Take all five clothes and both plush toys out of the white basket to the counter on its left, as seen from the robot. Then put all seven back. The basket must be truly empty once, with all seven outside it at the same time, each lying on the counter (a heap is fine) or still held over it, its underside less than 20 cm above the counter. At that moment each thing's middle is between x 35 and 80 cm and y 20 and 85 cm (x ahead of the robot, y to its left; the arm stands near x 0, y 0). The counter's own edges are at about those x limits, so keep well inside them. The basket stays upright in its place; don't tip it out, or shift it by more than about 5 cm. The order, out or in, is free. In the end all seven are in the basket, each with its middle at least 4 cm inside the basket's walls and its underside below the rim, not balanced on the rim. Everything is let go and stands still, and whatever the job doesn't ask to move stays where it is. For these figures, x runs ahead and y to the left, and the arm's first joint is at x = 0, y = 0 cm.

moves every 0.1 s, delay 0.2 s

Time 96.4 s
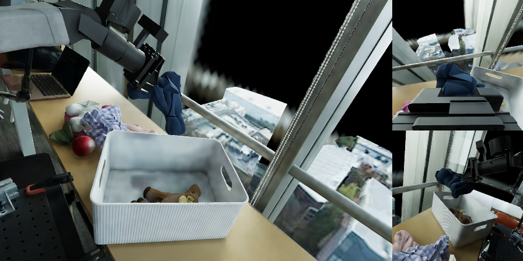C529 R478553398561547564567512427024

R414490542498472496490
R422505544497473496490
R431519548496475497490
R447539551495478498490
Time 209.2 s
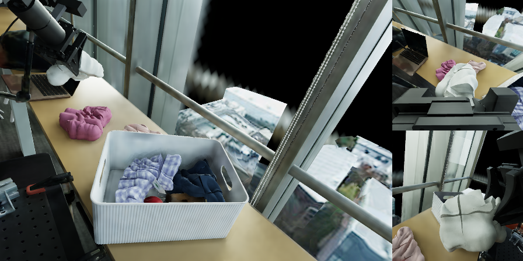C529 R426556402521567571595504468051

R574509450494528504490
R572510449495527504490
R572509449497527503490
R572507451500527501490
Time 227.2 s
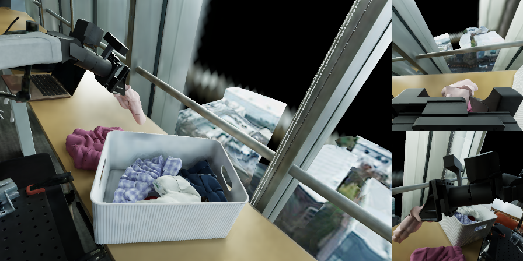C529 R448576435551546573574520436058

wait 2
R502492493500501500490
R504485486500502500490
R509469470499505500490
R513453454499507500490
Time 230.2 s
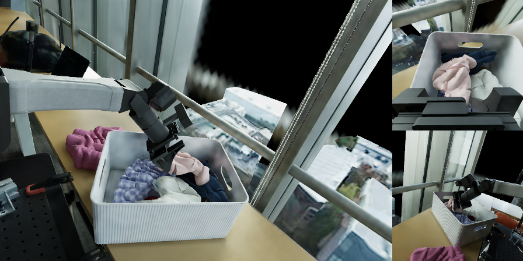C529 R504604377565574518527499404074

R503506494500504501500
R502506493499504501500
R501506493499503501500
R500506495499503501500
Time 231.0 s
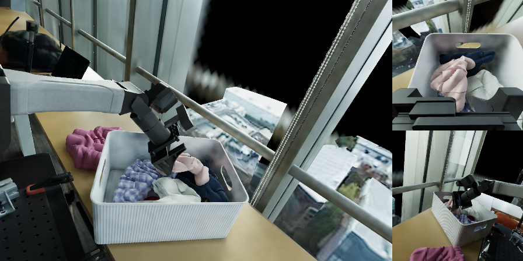C529 R505605376565574517524501403075

R499502499
R499502499
hold
hold
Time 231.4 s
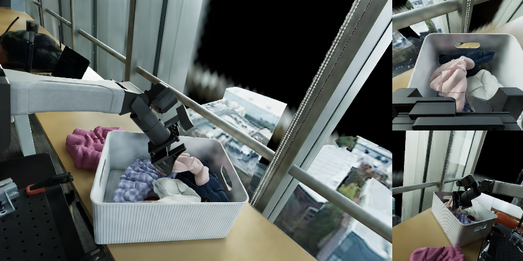C529 R505605375566574516523500403075

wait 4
R498491499
R495481499
R491459498501499498500
R487437498503498495500
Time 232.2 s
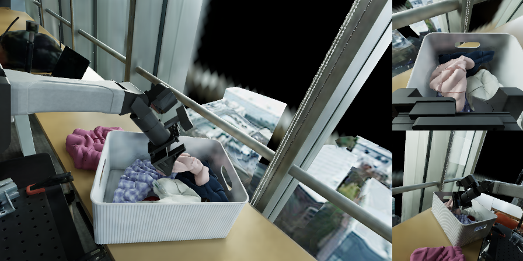C529 R505605375565574516523500403075

R487423500506496492500
R487412499509495489500
R480414505508490489500
R472421512507486491500
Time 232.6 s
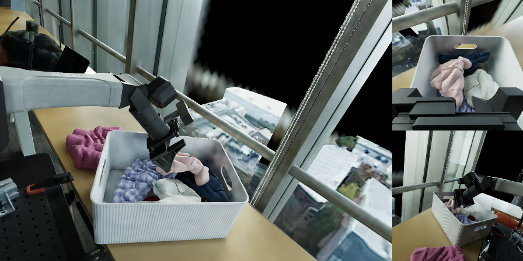C529 R504599374565574515523499403075

R451442524502478496500
R433462535497472502500
R415474542494465505500
R405478544493461507500
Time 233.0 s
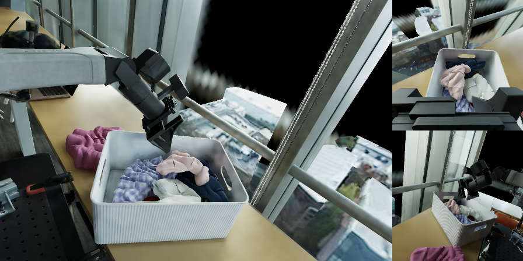C529 R496583377568569524534500406075

R403475542494460506500
R404471538496460504500
R406468536499459502500
R407465536502459501500
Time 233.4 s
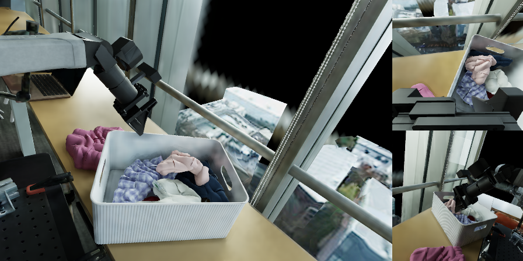C529 R469586393550578537565494424075

R411470534503459501500
R415478532502460501500
R434500522497465503500
R451519514493469505500
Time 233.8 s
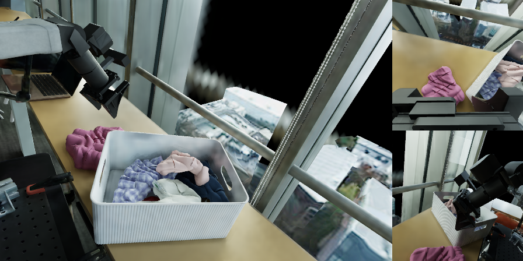C529 R443584405532580550588494453075

R474535505489476507500
R490550499486481508500
R496542496488485507500
R498525495493489506500
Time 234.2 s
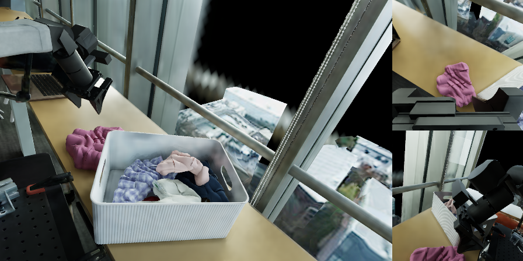C529 R432592409518585550596495473075

R496502498499491504500
R494490502502493503500
R492489502503494503500
R492489503503494502500
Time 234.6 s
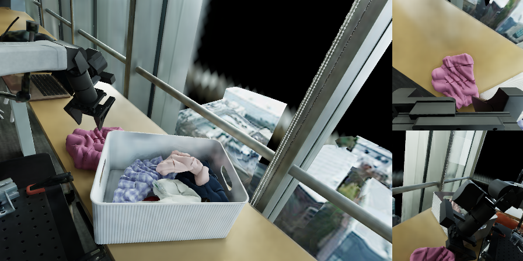C529 R433604407512591541598497480074

R493489503503495502500
R493489503503495502500
R494489503503496502500
R495489502502497501500
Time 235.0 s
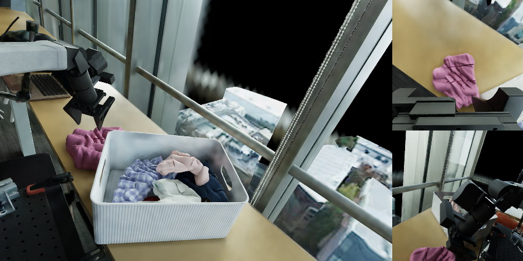C529 R433604407510591541598498482074

R497490502
R499492502
R499496500
hold
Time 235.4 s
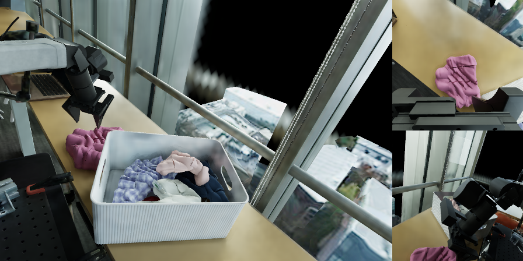C529 R432602408507590543599499485074

hold
hold
hold
R502505508502498499500
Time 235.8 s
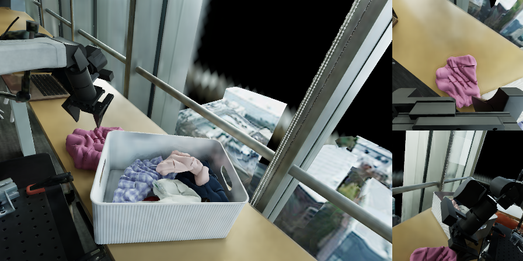C529 R432602407507590543599499485074

R502511516504496499500
R503527530506493499500
R504543544509491499500
R505558542506492499500
R503564535503494500500
R501559525501496500500
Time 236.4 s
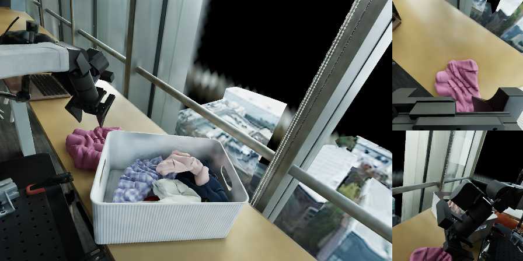C529 R432606413505588547599499490074

R500553520501497500500
R499543515
R498538511
R497534508
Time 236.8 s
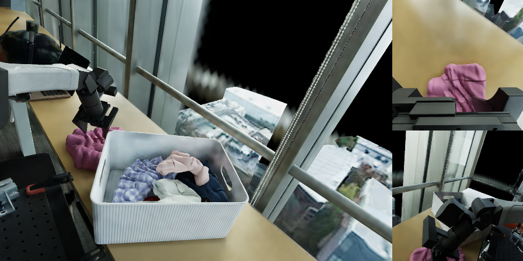C529 R434621419504588548600499493074

R496531507
R496530505499498501460
R495530503498498501460
R495530502498499501460
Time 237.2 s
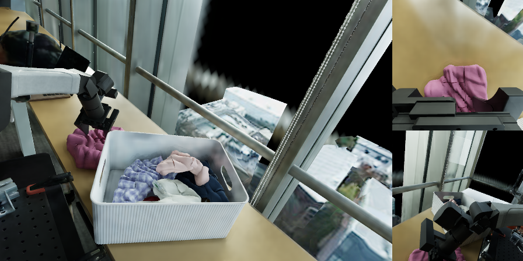C529 R434623420504587550600499493060

R495528501498499501461
R496527501498499501479
R496523500497499501487
R496519499497499501488
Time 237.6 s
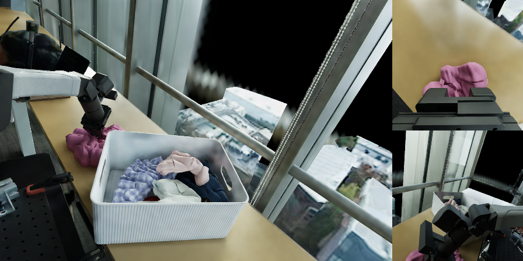C529 R434625421504586550600499494012

R496517499497499501488
R496516499
R496516499
R496516499
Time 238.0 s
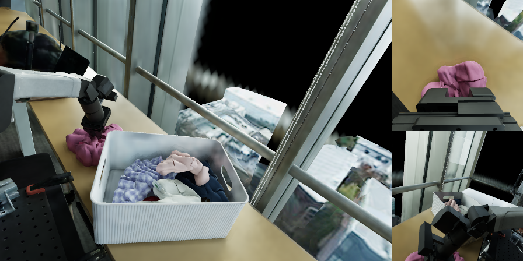C529 R434626421504587550600499494012

R496516499
R496516499
R496516499
R496516499
R496516499
R496516499
R496506499
R496496499
R496477498501500500490
R495459497503500499490
R496439496507500498490
R496417496511500497490
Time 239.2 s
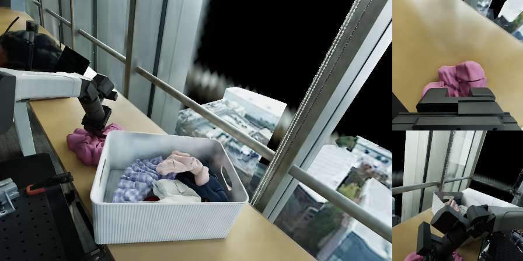C529 R434625422504586550600499494012

R497393497517501494490
R498379499521501492490
R499373499524502491490
R500376498525503490490
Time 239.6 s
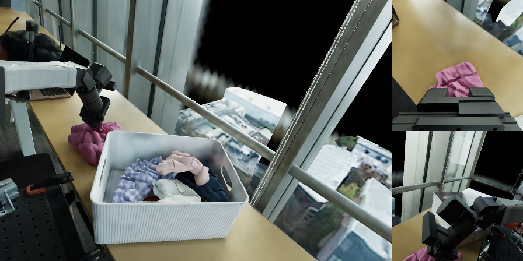C529 R433608422506581558600496495012

R502389497524504490490
R503396498524505490490
R505411499522505491490
R506423498519505492490
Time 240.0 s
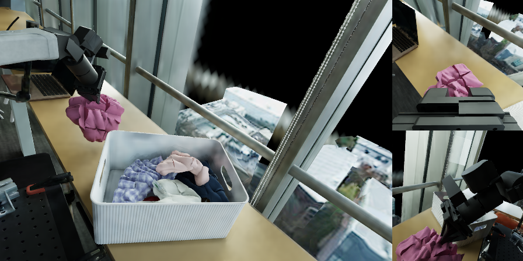C529 R432583423510569571599492495012

R506440497515505494490
R505452496512505495490
R504457495510505496490
R504458494509504496490
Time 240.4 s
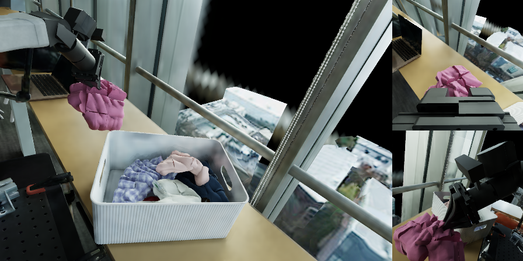C529 R432575424513563577599489493012

R504459494509504497490
R504458494509504497490
R503460494509504497490
R503465495508503498490
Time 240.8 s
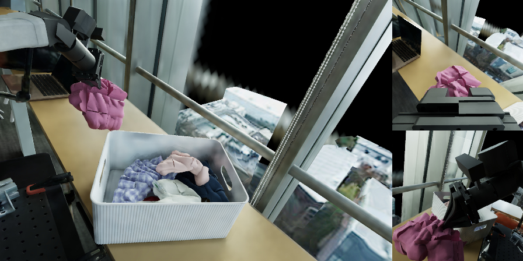C529 R433574424514562577599488492012

R502475498506502498490
R501490501
R501504503
R501509502
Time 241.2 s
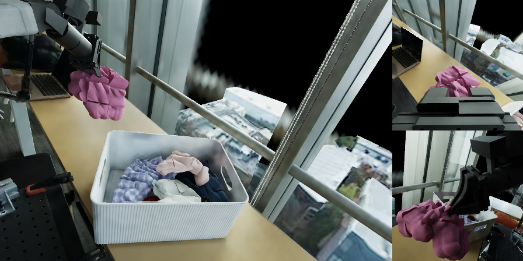C529 R433562422518554582598485488012

R500509502
R500509502
R500509502
R500508502
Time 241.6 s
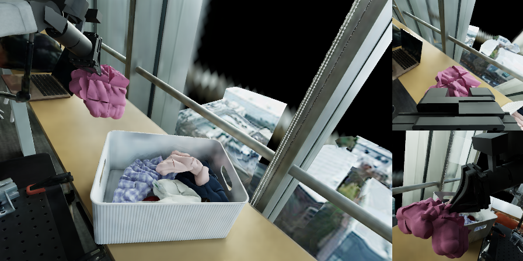C529 R433562422518554582598485488012

R500508502
R500509502
R500509501
R500508500
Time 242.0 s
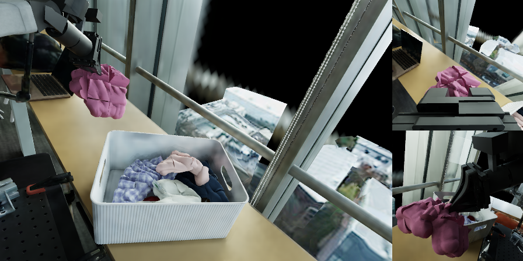C529 R434562423519554582598485488012

R499505500
R499503499
R499502499
R499502499
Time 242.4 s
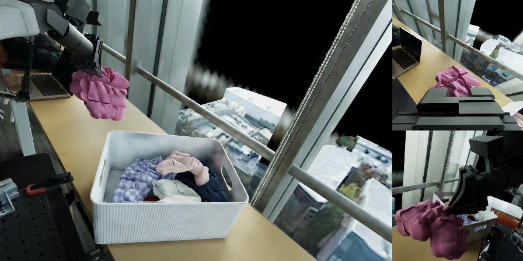C529 R434563423518555582598485488012

R499502499
R502494495501502501490
R505485492503503501490
R514468482506509501490
R522451472510513501490
R539439457513521501490
R556428443515527501490
R569436433514532502490
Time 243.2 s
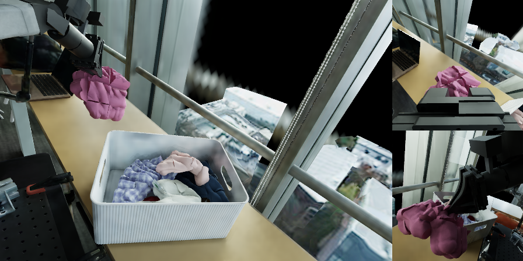C529 R435562422521554581598488483012

R574454430510534504490
R574476432507534506490
R571491435504533507490
R569494436505533506490
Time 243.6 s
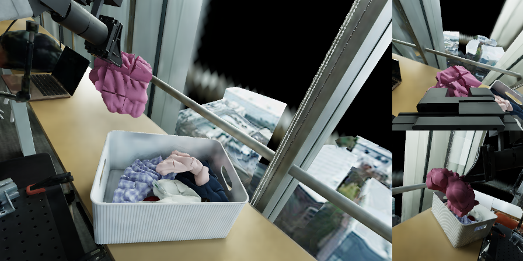C529 R461545403548544576586494449011

R568492436507533505490
R567492438509532503490
R566495440509531502490
R556511451506529505490
